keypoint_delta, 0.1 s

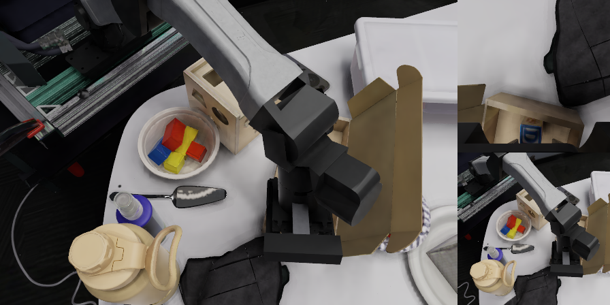R 117 536 163, 13 95 -29, -99 16 7, 43. Camera 582, 0 89 45, 100 0 0

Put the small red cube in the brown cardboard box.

R462414516526491511516498485
